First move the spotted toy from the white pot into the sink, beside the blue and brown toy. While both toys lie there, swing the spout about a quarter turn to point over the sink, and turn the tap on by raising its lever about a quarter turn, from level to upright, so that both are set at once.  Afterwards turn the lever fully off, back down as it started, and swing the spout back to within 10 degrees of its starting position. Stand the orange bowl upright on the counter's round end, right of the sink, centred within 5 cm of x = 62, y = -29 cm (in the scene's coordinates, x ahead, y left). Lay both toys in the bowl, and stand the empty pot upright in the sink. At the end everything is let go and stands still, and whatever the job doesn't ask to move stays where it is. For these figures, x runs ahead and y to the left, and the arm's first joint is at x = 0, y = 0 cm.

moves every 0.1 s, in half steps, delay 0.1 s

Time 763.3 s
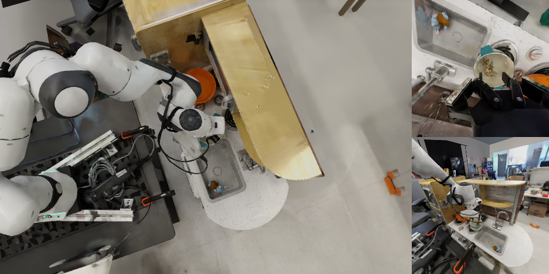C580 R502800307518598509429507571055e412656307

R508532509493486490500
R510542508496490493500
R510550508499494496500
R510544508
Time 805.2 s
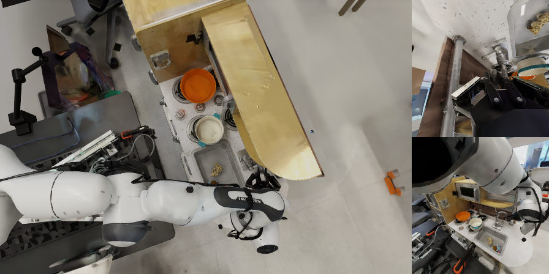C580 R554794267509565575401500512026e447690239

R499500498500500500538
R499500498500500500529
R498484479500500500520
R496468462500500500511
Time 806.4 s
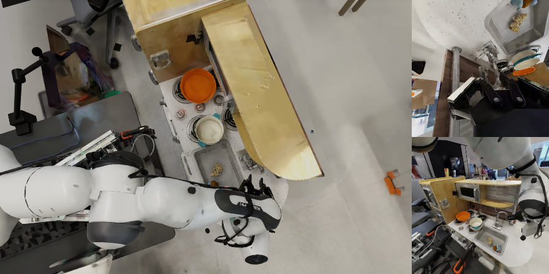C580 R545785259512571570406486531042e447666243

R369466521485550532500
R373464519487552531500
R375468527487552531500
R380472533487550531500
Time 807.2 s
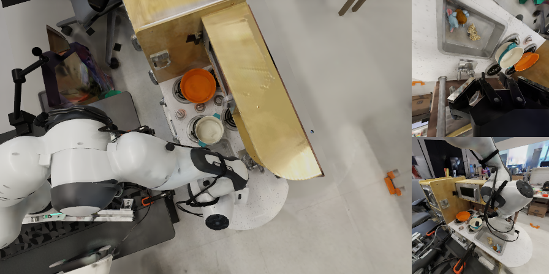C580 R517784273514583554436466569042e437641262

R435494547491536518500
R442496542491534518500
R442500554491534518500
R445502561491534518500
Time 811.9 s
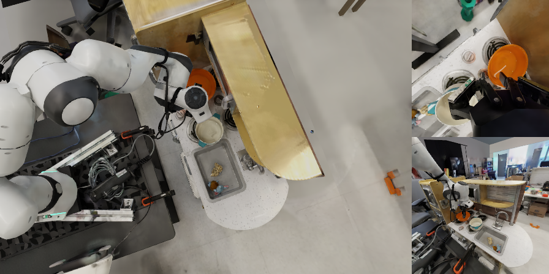C580 R484800340493596527529476593042e415651303

R494562523
R499554523
R503548522
R507538522504504495500
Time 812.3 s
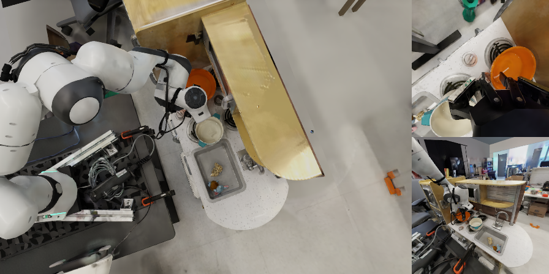C580 R482807341491596526528478593042e415657304

R510532522504504495500
R511528519504504495500
R511524517504504495500
R511522517504504495500
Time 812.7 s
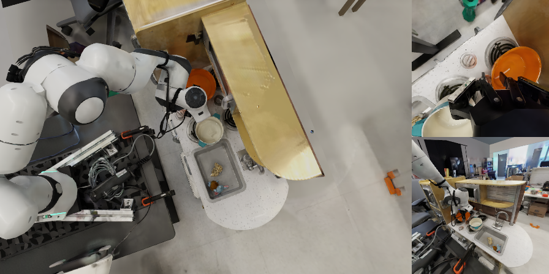C580 R481812343491596525528478594042e416661305

R510522515504506495500
R508522516504506495500
R510518515504506495500
R511514512504504495500
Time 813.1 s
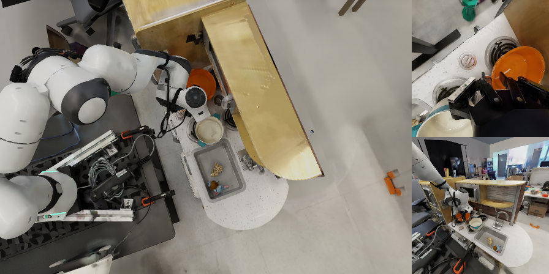C580 R481814343491596525528478594042e416663306

R511508512504504495500
R511504509504504495500
R511504509504506495500
R510502508504506495500
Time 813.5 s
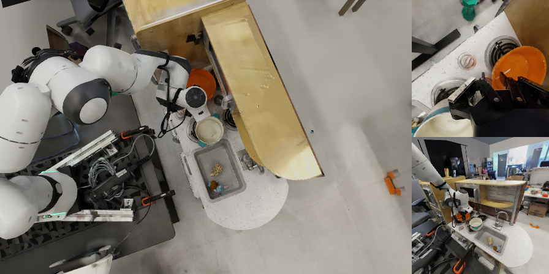C580 R481815344491596525528478593042e416665306

R507504507504504495500
R503502505
hold
hold
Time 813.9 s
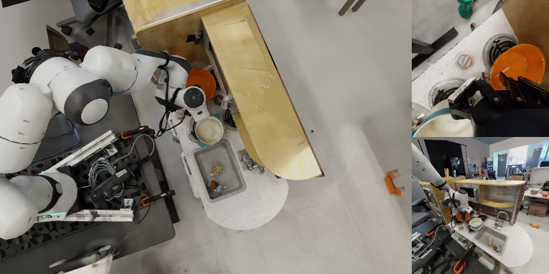C580 R482816345494596527530476592042e416665306

hold
hold
hold
hold
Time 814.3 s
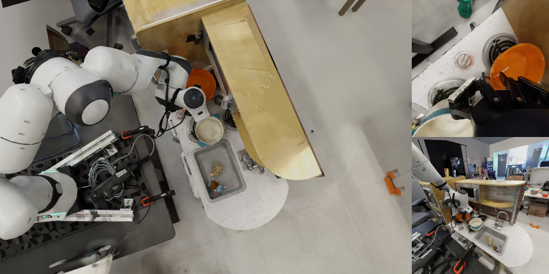C580 R483816345494596527529476592042e417665306

hold
hold
R499500498500500500460
R499500498500500500460
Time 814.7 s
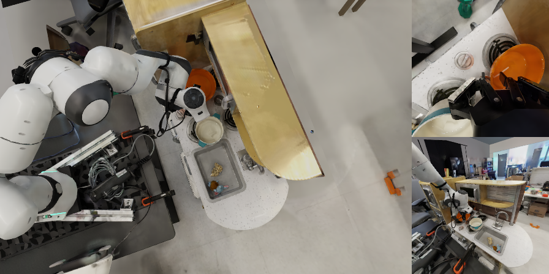C580 R483816345494596527529475592039e417665306

R499500498500500500462
R499500498498500501471
R499500498498500501481
R499500498498500501491
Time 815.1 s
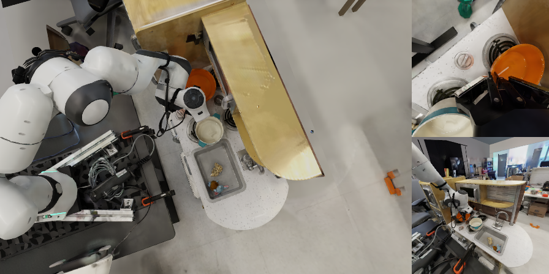C580 R483816345495596527529475592007e417665306

R494478492
R491454487
R490408485
R488366482
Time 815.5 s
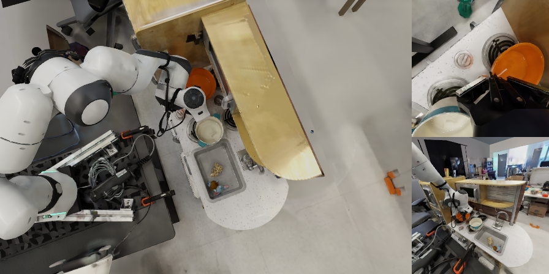C580 R483815345495596527529475592004e416663305

R491350458
R488350436
R486392408498500508497
R486432391498500508497
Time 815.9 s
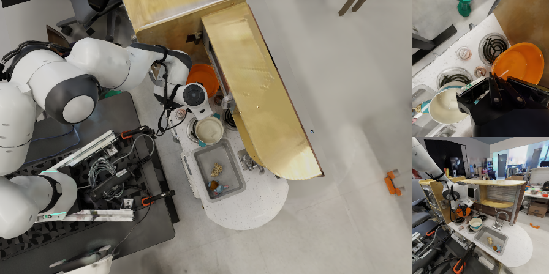C580 R487798342498596528529474592003e414651303

R487464385498498508497
R485482414498498508497
R489486420501498509497
R495484421503496508497
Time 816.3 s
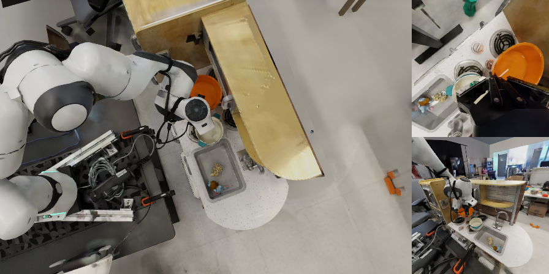C580 R488794325497596526530476592003e416644298

R499480413502496506497
R497478432503498505497
R501476430503500505497
R501476427506500505497
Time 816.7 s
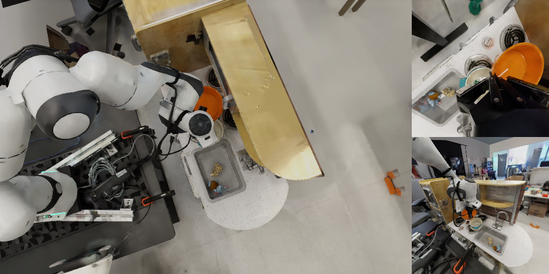C580 R491794315496597525529477593003e419643295

R503476418506498505497
R499478435506500505497
R500478432505500504497
R502478428505500504497
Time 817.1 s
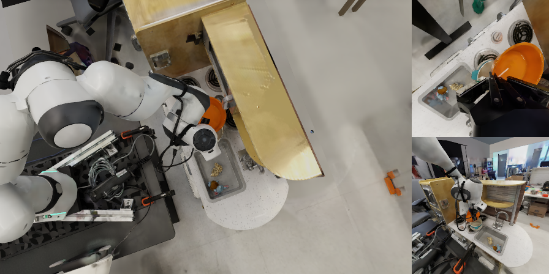C580 R493794303496597525529477593003e422642291

R504478420505500504497
R500478440505500504497
R501478434505500504497
R503480430505500504497
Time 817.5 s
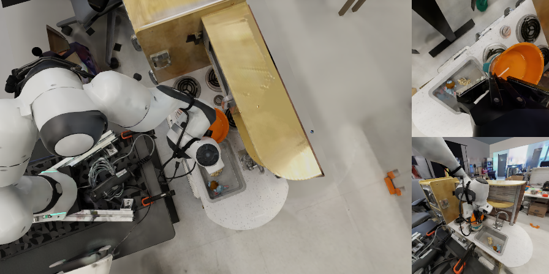C580 R496794292496597525529477593003e425642287

R505480419505498504497
R501480437505498504497
R503482433505498504497
R505484429503498505497
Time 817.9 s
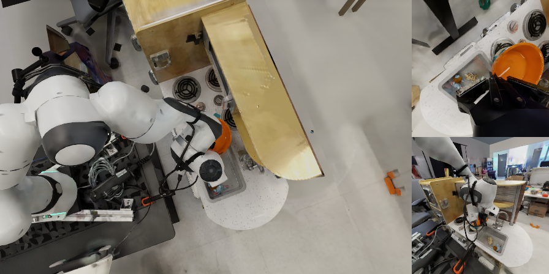C580 R499793281496597526529477593003e428642283

R507486418503498505497
R504488435503498505497
R508492429503498505497
R513498426502498506497
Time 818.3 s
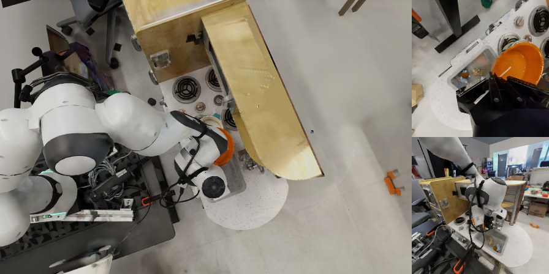C580 R501792270497596527530476592003e431642279

R519500417502496506497
R517502436501496504497
R523506431
R527510429
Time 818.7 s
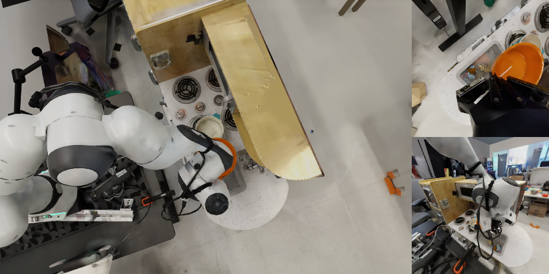C580 R503792259497596527530475592003e434643274

R532512418501496504497
R526510434502496506497
R529514432502496506497
R534518429501496504497
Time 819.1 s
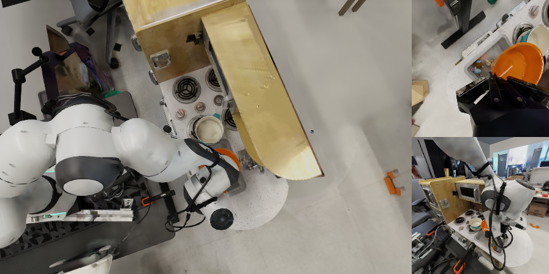C580 R507794249497596527530475592003e437646269

R540520420499496506497
R531518438499496506497
R533520434499496506497
R536522432501496504497
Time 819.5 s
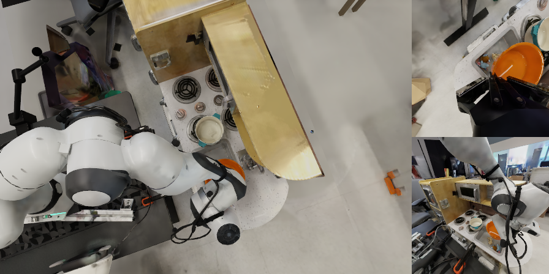C580 R512796238497596527530475592003e441652264

R541522421501496504497
R534518436502496506497
R535520430500496507497
R538520428499496506497
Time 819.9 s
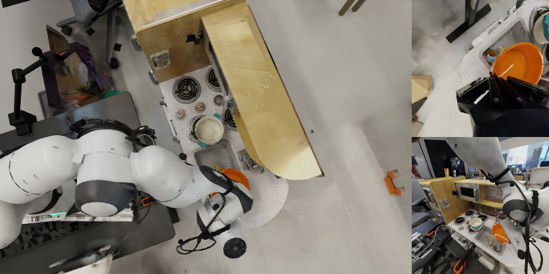C580 R517799229497596528530474592003e444658258

R543524420499496506497
R533518439499496506497
R533522434500496507497
R537522429500496507497
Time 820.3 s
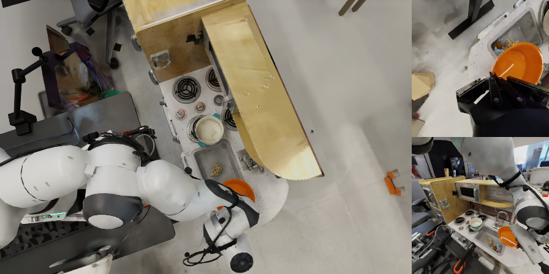C580 R522803218497596528530474592003e447666250

R540522427498496508497
R539530425497498507497
R537538429497500507497
R525534452498500508497
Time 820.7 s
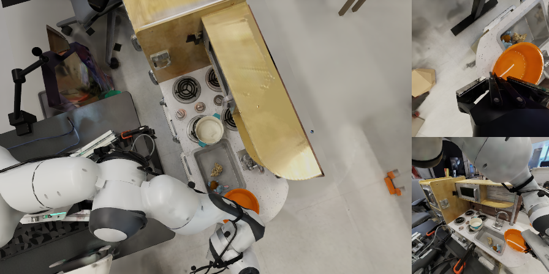C580 R527805209498596528528473592003e448673244

R518540466497500509497
R514542478497500509497
R511532488497500509497
R507532493497500509497
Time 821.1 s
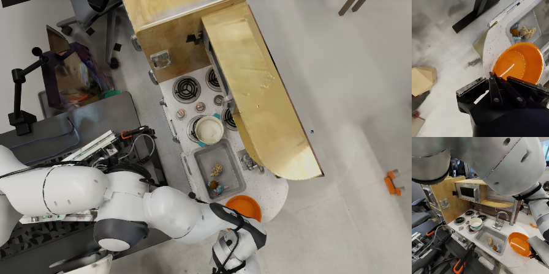C580 R530811203497596529528473592003e448681237

R505528494497500509497
R504524495498502508497
R501522494498502508497
R499514496497502507497
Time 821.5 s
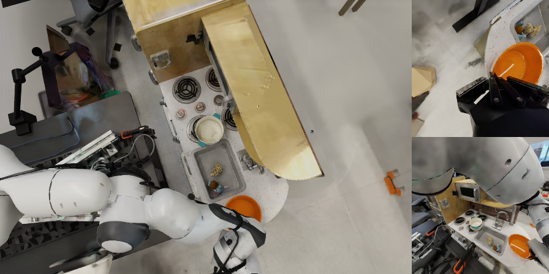C580 R531816203497596528528474592003e447687235

R499512496497502507497
R501512497497502507497e494518477
R503514498497502507497e495520475
R504512495499502506497
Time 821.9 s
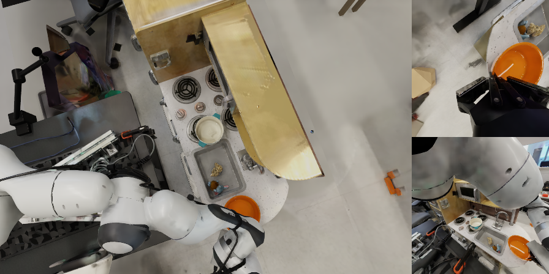C580 R530819203495596528527474593003e447689234

R507508493498504504539
R506504491495504503539
R505502494495502503536
R505502497495502503527
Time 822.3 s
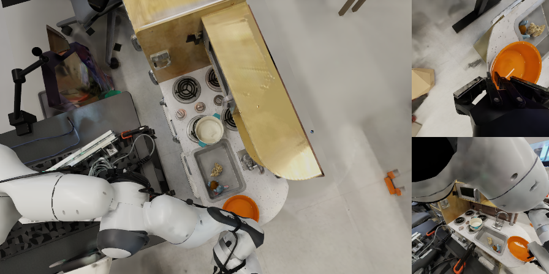C580 R530819203496595529528473592025e446690232

R504502495495502503518
R502502496495502503508
R502502496
R501502497
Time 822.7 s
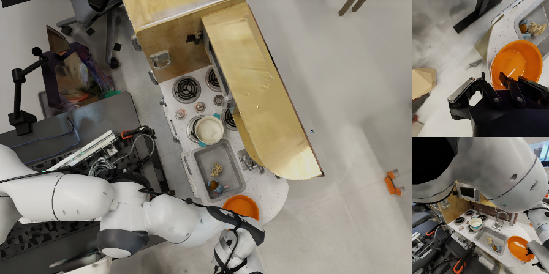C580 R531819203494596528529475593043e446691232

hold
hold
hold
hold
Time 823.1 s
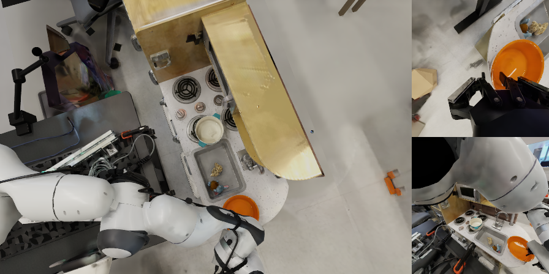C580 R531820202494596527529476593042e446691232

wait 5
R501476494
R501454487
R499420498499490498524
R490392514499478496524
R474404547498464494521
R456426578497456492511
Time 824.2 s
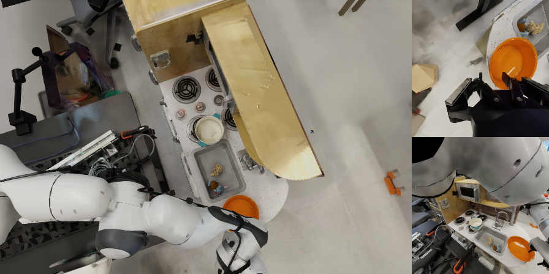C580 R534812201496597526524476594059e447686233

R452456571497464495500
R443474580497462495500
R440482582497458492500
R447484560500466493500
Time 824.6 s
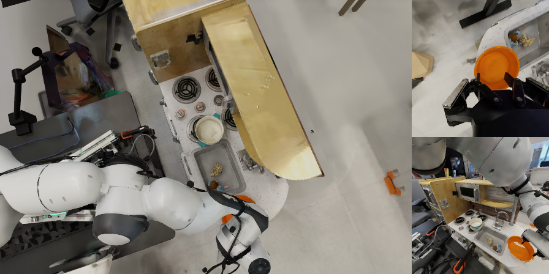C580 R532806212495597522505478597066e448675243

R447482568500462493500
R448480576499458491500
R454478560500466493500
R452482571499464491500
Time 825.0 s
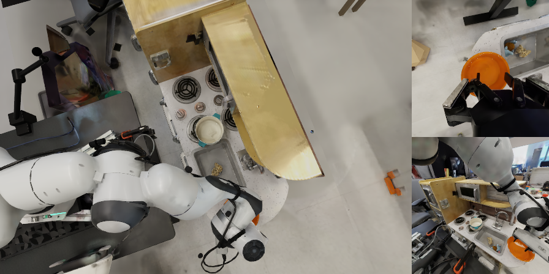C580 R529807222495598519486480597066e447670250

R451486577498458489500
R454488560500466493500
R451494567499464491500
R452498571499460491500
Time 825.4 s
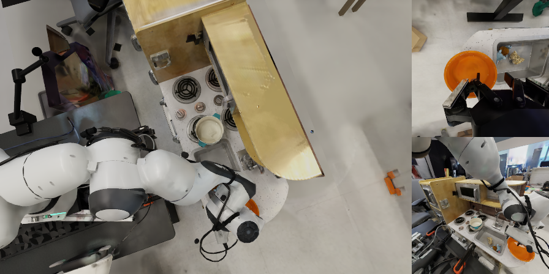C580 R526808232496599517468483593066e446666257

R456496556499466491500
R454500565499464491500
R453504570498460489500
R457502558499466491500
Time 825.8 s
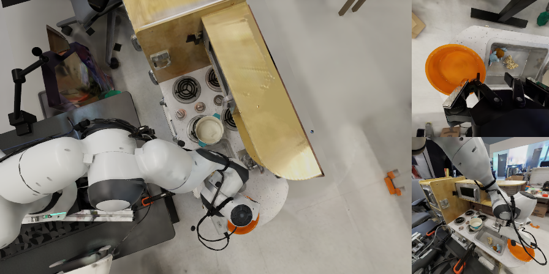C580 R523810243499599514449487585066e445665262

R455508562499464491500
R454512567499460491500
R458508555499466491500
R459510557499466491500
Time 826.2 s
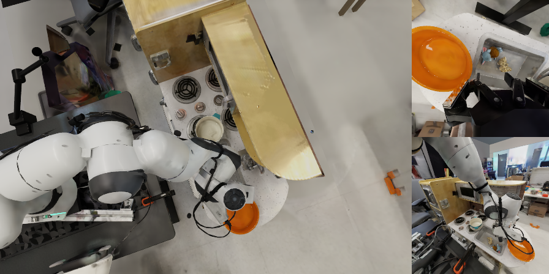C580 R520814252500599513436490576066e444665266

R462510550499468491500
R464510546500470493500
R466506532498478494500
R469506526499480496500
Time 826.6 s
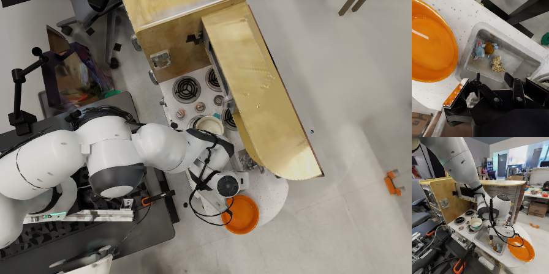C580 R517817261502599512425494566066e443665269

R472506519499482496500
R472506516499484496500
R473506514498486497500
R475506512498488497500
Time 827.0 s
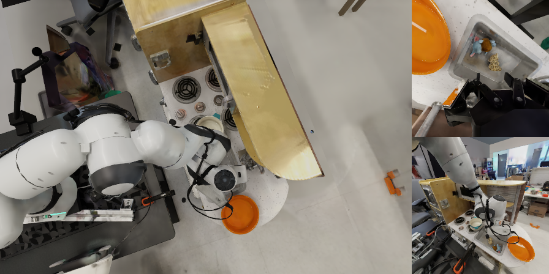C580 R516818265503599512420495560066e442665270

R476506507498490497500
R476506507498490497500
R476508507498490497500
R476506507499490498500
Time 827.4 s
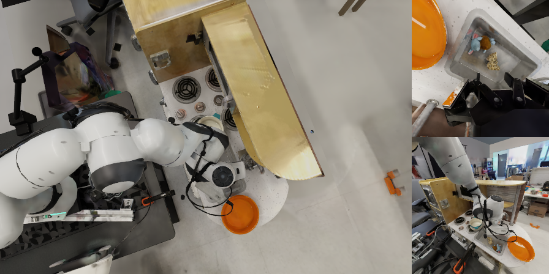C580 R515819267504599512417497556066e442665271

R478504503499492498500
R479502497
R479502495
R481500493
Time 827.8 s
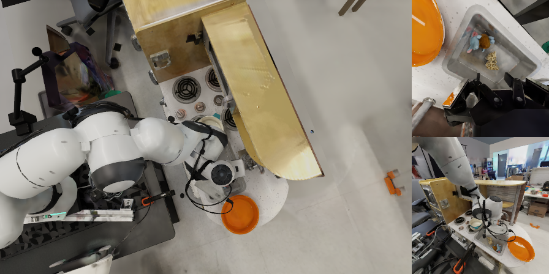C580 R515819269505599512416497554066e442666271

R479500495
R482500495
R486498497
R493494500
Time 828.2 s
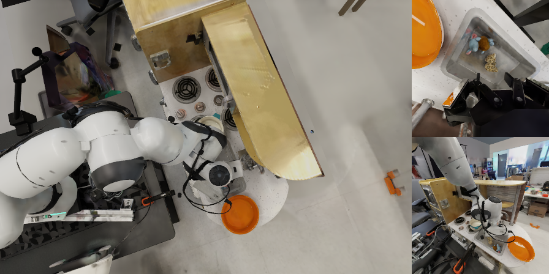C580 R513820268505599512415498553066e442666272

R498492501
R501492502
R502492499
R500494500
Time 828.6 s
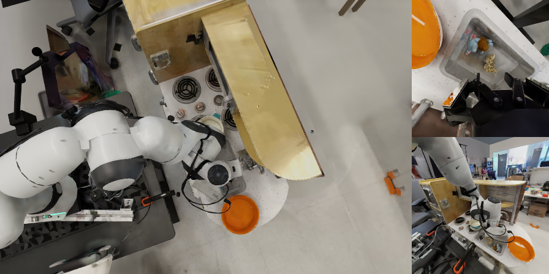C580 R512820268505599511415498553066e442665272

R499496498
hold
hold
hold
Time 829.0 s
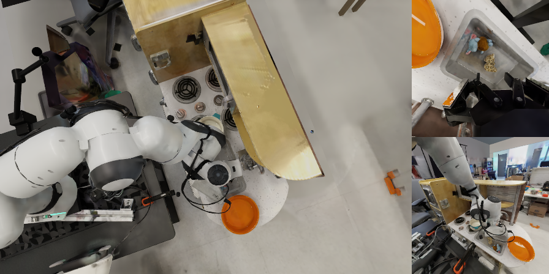C580 R512819268505599511415498553066e441665272

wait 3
R497520502500496500500
R492538503500490500500
R492558506500490500500
R493576507500492500500
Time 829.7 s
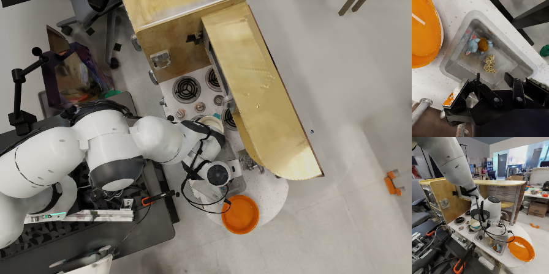C580 R511820268504599511414498551066e442666272

R503584508
R514584507
R522570507
R526564506501500494500
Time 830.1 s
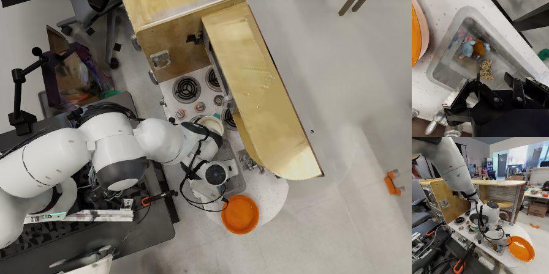C580 R508828268502599511413496548066e442671272

R526556506501500494500
R526550506501500494500
R523548506501500494500
R521542505
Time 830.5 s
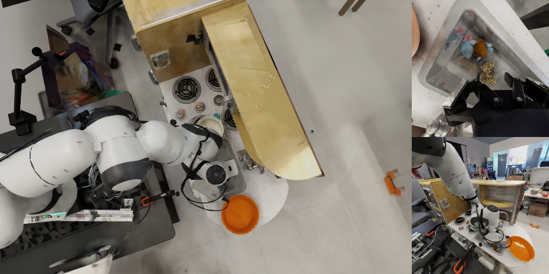C580 R509834268502599511412497548066e442677272

R519542507
R519540507
R519542507
R518536505
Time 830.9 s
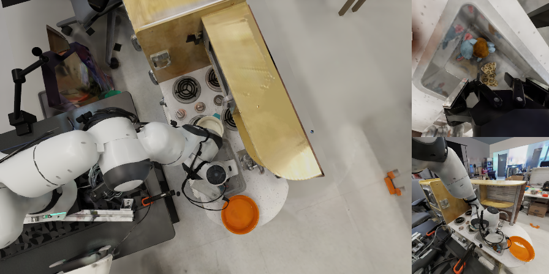C580 R509837269502599511412497547066e443680272

R518532505
R517526503
R517522503
R515520504
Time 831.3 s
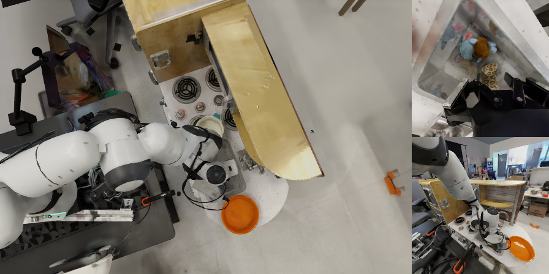C580 R509838269503599511412497547066e443682271

R515520504
R512520504
R508516502
R504510499
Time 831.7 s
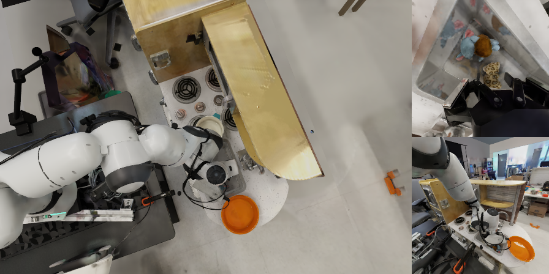C580 R511840269504599512412498548066e443684271

hold
hold
R501494502
R498494501
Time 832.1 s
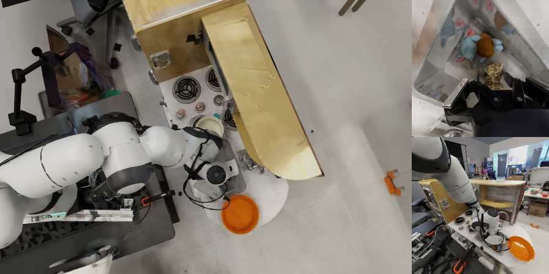C580 R512841269505599512412499548066e443686270

R496496501
R496496501
R496496501
R496496501
R496496501
R496496501
R496496501500500500460
